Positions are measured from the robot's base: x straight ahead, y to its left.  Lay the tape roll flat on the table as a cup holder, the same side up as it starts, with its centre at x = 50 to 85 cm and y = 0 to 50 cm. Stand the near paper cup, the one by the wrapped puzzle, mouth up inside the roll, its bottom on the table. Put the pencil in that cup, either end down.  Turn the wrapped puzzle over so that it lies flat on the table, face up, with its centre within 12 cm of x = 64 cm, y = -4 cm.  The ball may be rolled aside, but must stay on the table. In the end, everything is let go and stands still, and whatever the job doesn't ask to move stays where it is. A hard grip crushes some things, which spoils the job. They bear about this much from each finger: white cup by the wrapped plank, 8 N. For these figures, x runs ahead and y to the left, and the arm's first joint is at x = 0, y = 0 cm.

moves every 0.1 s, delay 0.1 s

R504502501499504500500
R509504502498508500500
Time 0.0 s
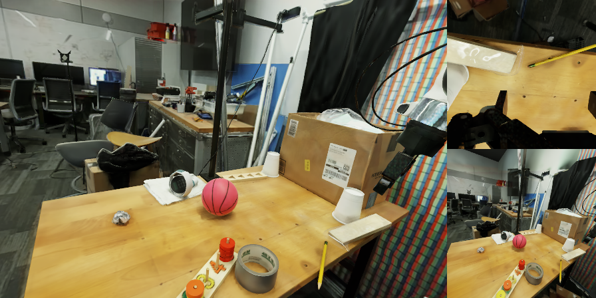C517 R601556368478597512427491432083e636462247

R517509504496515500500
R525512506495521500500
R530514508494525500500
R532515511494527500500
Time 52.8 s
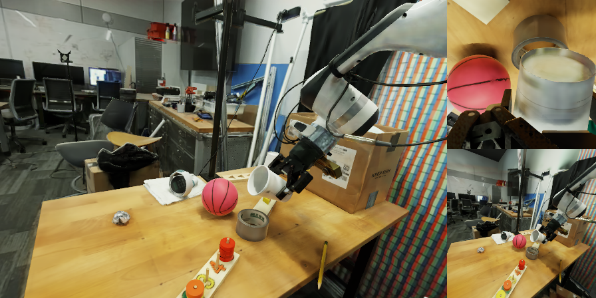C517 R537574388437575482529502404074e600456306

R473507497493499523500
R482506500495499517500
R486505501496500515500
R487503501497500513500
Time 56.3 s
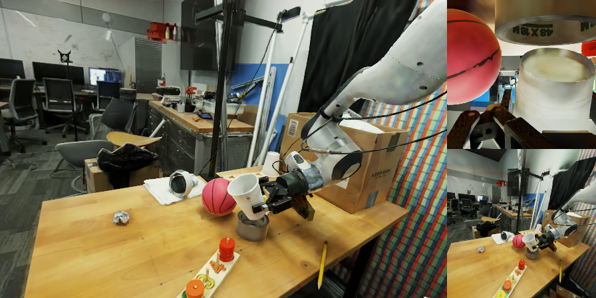C517 R522582383409530471530499405074e597468328

R497511506499502505500
R496507506500502504500
R496506505500502503500
R497505504500502503500
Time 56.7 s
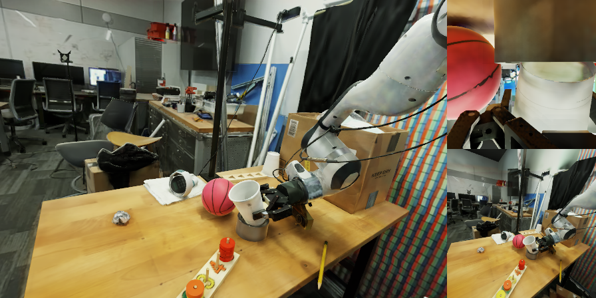C517 R523586383408527471530499405074e597471332

R498506504500502503500
R499506504500502503500
R498505504501502502500
R497503505
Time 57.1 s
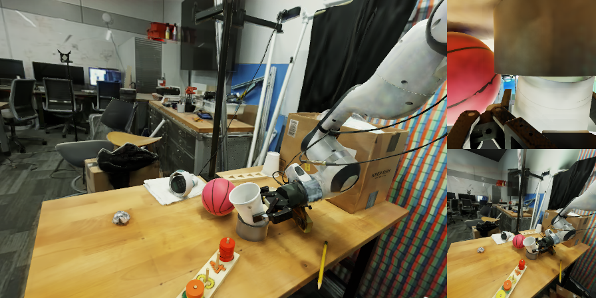C517 R523588383408526470530499405074e597473334

R497500504
R496499504
R496499504
R496499504
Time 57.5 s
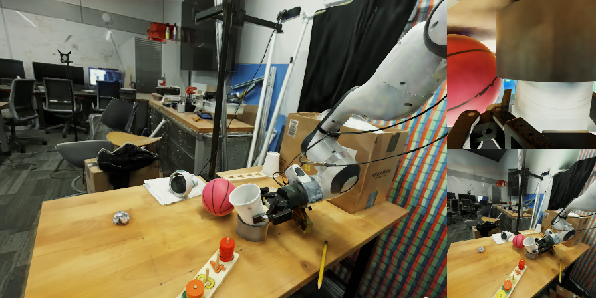C517 R523588383408526471530500405074e597473334

R497500503
R498501502
hold
hold
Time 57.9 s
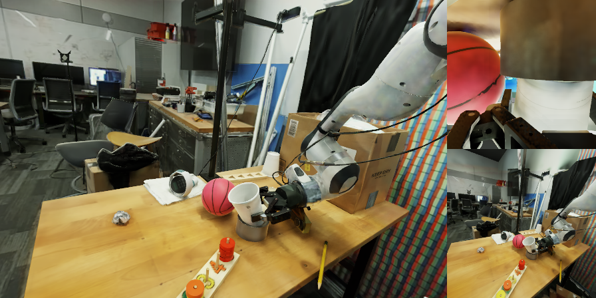C517 R522588384407525472529500404074e597473334

hold
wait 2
R501501500500500500509
R501501500500500500509
R501501500500500500506
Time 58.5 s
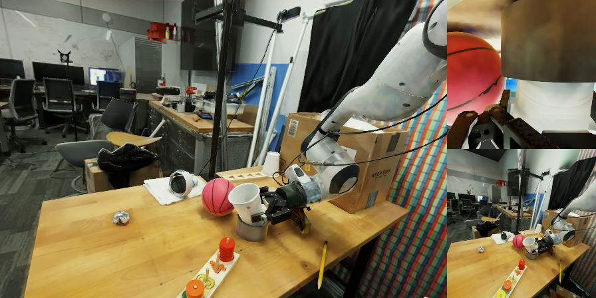C517 R522588384407525472529500404084e597473334

hold
hold
hold
hold
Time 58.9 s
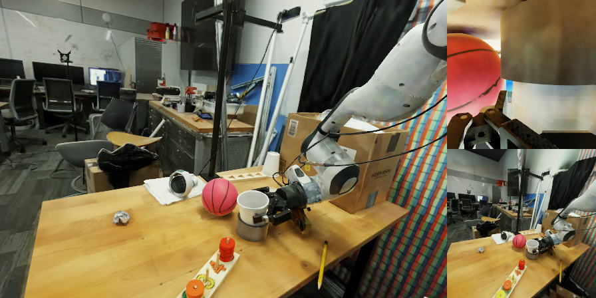C517 R523588384407525472529500404083e597473334

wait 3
R506499501
R511499503
R518499505
R522499505
R523499503
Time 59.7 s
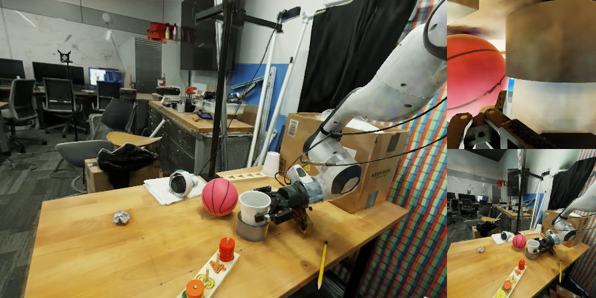C517 R525588386407525474527501404083e598473335

R520499501
R517500500
R511500498
R510500498
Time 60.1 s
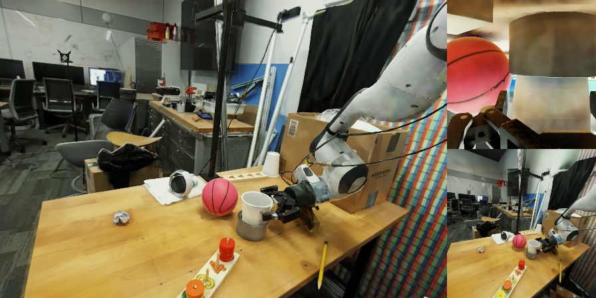C517 R530588388407525475526501404083e600474335

R510500498499497500500
R512500498
R513500499
R511500499
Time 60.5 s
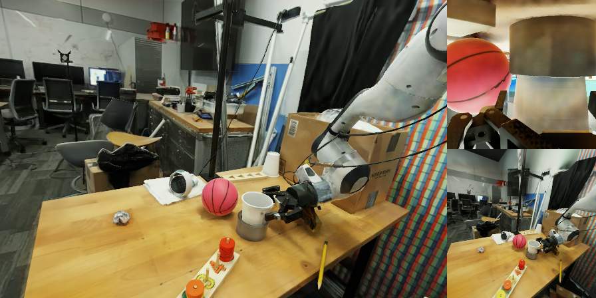C517 R532588388407525474527501404083e601474336

R508499498
R505499497e505501501
R504499496e504500501
R503499496
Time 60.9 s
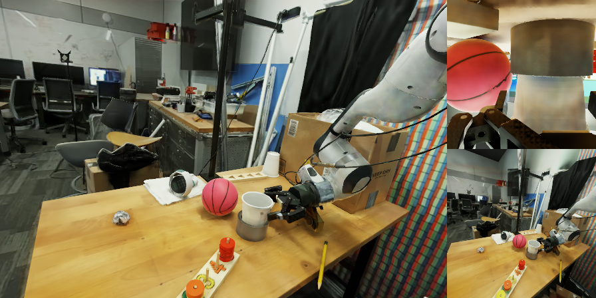C517 R533588388407525474527501404083e602474336

R503500496
R502500497
R501500498
R500499499
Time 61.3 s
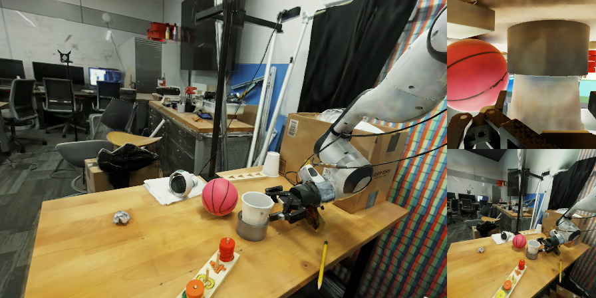C517 R534588388407525472529501404083e602474336

hold
hold
hold
R506495502
